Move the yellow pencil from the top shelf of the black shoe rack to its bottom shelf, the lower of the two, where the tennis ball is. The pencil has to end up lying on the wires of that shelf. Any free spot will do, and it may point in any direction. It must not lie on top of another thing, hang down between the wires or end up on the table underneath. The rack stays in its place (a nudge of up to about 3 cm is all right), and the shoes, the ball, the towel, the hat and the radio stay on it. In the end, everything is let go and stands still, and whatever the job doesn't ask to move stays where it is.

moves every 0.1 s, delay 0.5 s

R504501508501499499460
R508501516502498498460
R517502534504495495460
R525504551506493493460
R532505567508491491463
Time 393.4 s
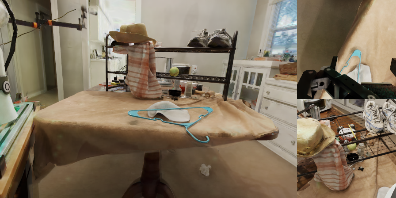C515 R461464372498600504462495592088e344402355

R536507577509489491473
R539507581510489490482
R541508582511488490492
R541507582511488490500
R542506581511487490500
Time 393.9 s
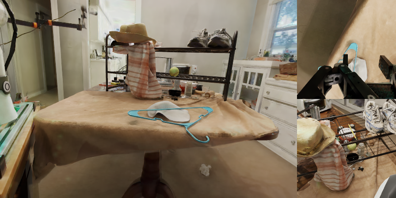C515 R467464382504600508456494589047e348400355

R543504582510487490500
R544503582510487490500
R545503583510487489500
R546503584510487489500
R547504584510487489500
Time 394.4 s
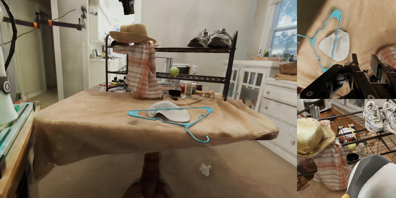C515 R480467409514597520444491582029e357397356

R547504584510487489500
R548504584510487489500
R549504585510487489500
R549504585509487489500
R550504586509487488500
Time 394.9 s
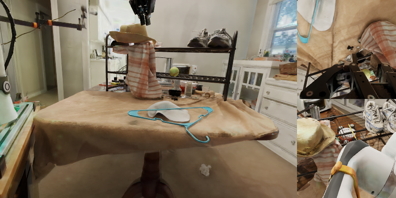C515 R495469438524591535431491572029e373394364

R549504584509488488500
R548503582509488489500
R543503573509489490500
R539501564508491491500
R533500549506493492500
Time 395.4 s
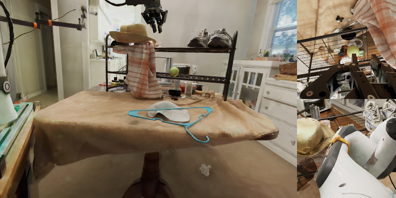C515 R509471467529582550420493559029e390396378

R527498538505495494500
R520497524504496496500
R514495514503498497500
R509495508503498498500
R506495505502499498500
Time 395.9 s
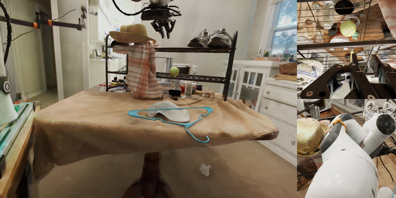C515 R522474493531573561412498547029e404403393

R504496504
R504497504
R503498503
R503499502
R502500501
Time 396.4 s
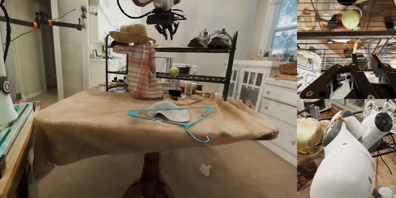C515 R527474499531571563411500545029e410407398

hold
hold
hold
hold
R502504504502500500500
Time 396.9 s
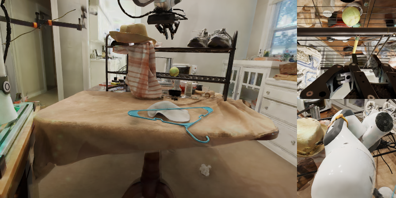C515 R528473500532570564410500544029e410407398

R506508509503500499500
R511516517505500498500
R516523523506500497500
R517527525506499497500
R517527526504499497500
R516523523503500498500
R514518521503500498500
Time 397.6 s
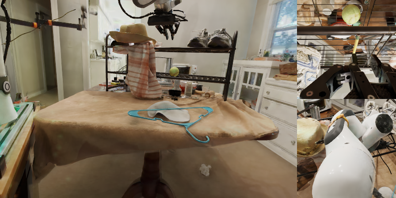C515 R529474502532568566410500544029e411408399

R510512517
R508509513
R506504509
R504500505
R502498504
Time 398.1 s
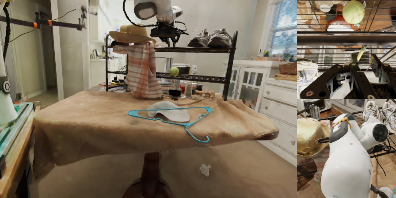C515 R533484509534563570410500544029e418415404

R500498502
R500498502
R499499502
hold
hold
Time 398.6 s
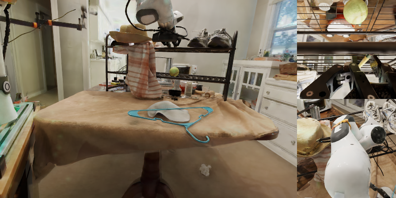C515 R536487513535562571410500544029e421419406

hold
hold
hold
R500500500500500500470
R500500500500500500470
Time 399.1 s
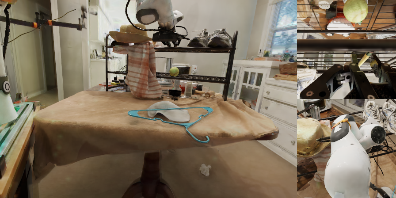C515 R536486513534561571410500544029e421419406

R500500500500500500473
R500500500500500500483
R500501500500500500492
R500501500500500500493
R500495500500500500493
R500488500
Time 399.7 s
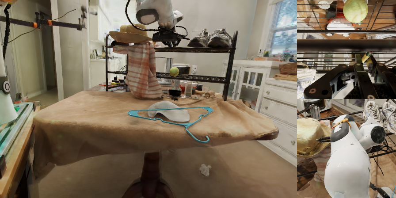C515 R536487513534561571410500544007e421419406

R500478500
R499470499
R497471498
R495474496
R493484495497499503493
R492492495497499504493
R492498495497499504493
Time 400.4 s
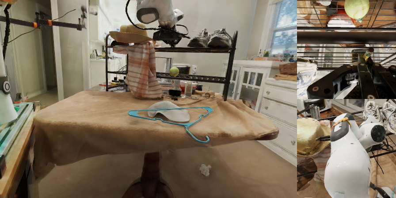C515 R537483514535560572410501544006e421419406

R492501495497499504493
R492501495497499503493
R493501495497499503493
R493500495498500503493
R494499495
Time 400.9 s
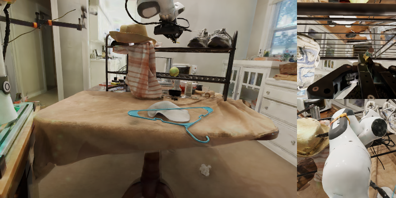C515 R538476514537559572410502544006e420417406

R495499496
R496501497
R497502498
R499502499
hold
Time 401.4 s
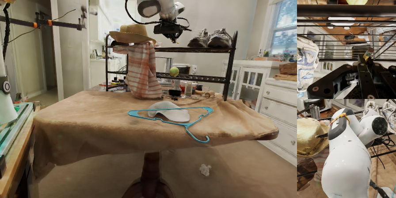C515 R537476514535561571410500544006e420417406

hold
hold
hold
hold
hold
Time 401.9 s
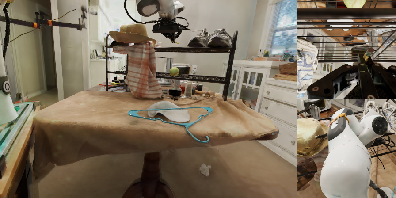C515 R536476513534562571410499544006e418415405

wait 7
R499499493
R497499485
R492499469
R486500454
R478500438
R471500427
R465499420
R461500418
R458501418500499501493
R457503419
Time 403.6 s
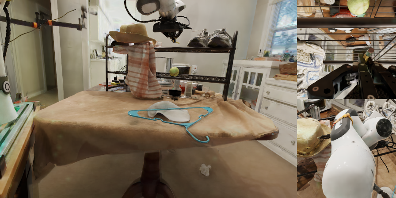C515 R536476503535562570411500545006e415411400

R463516423
R469528427502499501493
R483547443
R494561458502500500493
R508570482
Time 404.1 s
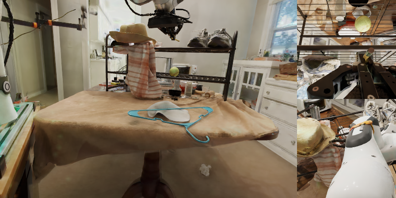C515 R529476477537562569411501546006e406402388

R520574501501500499493
R533567525
R545560542501501499493
R552544559
R556533571501502498493
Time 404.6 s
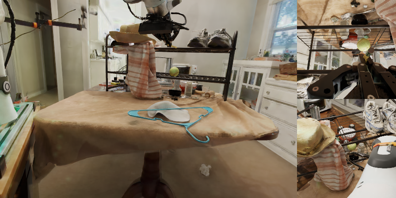C515 R522492452537562569412500548006e401399382

R555524576501503498493
R555520577501503498493
R552518572501503499493
R550518567501503499493
R547519559501504499493
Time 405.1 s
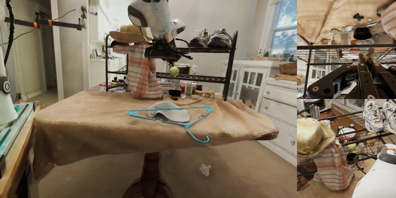C515 R531511460535563569411499546006e415407389

R544519554500504499493
R539522546500503499493
R534524541500503499493
R529526532500503499493
R524527526500503499493
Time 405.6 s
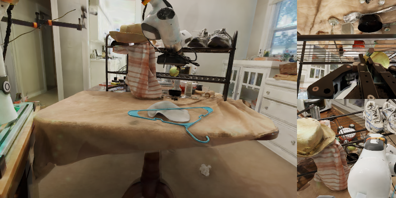C515 R546516487536562570411499547007e429424403

R520524519
R516521515
R513515510
R511510506
R509506504
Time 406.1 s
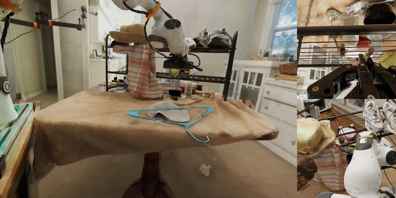C515 R554522500536562569412499547007e435437410

R507505503
R505505503
R503505502
R501503501
hold
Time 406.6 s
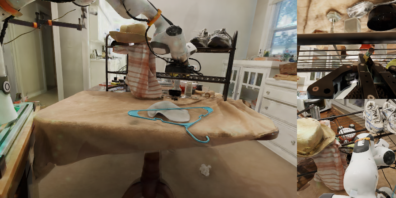C515 R557527503537562569412499548007e437445413

hold
hold
hold
R499500499500500500523
R499499499500500500523
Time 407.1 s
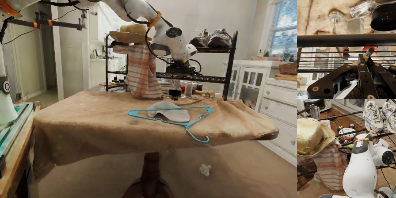C515 R559528504539562568413500549007e438447414

R499499499500499500522
R498499500500499500513
R498499500500499500505
R498498500
R496495496
R493491491
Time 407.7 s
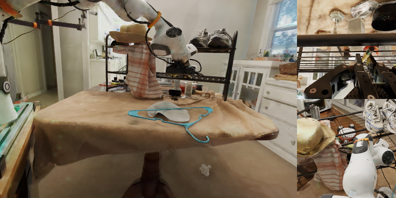C515 R559528504539562568413500550020e438448414

R488482481
R482474471
R473465456501499500540
R465459446501499501540
R459458441501499501540
R454459440501499501540
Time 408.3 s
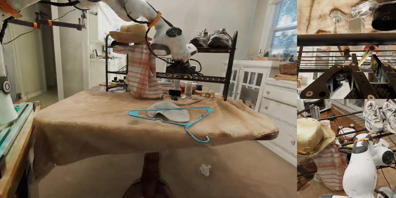C515 R559527504539562568413500550029e437446414

R455467451501498501537
R458474462501498501529
R466484477501497502520
R474491489502497502511
R480495496502497501500
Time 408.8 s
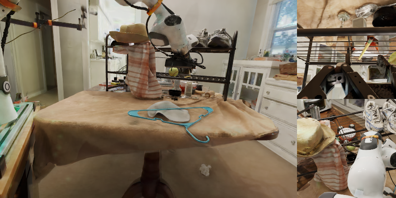C515 R554516487541562567414502551059e433430405

R486497498503497501500
R489496499503498500500
R491494500503498500500
R492493499503498500500
R494494499
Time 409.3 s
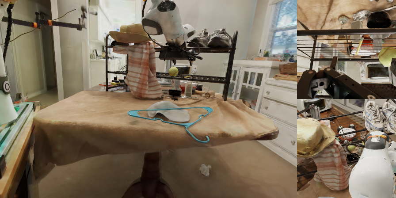C515 R547510478540563566414502551088e426419399

R497496499
hold
hold
R501502501
R501502501
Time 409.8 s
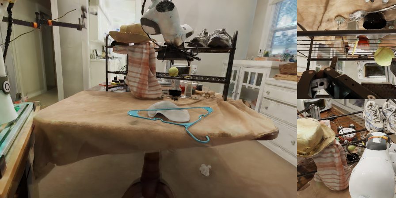C515 R544510478539562568413500549088e425417398

R502502501
R502502501
R502502501
R502502501
R502502501
R502502501
R502502501
R502501501
R502500501
R502500501
R503499501
R503499501
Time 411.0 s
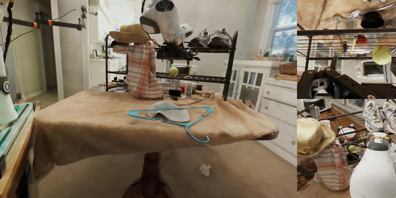C515 R543509477538561569413499549088e425417397

done
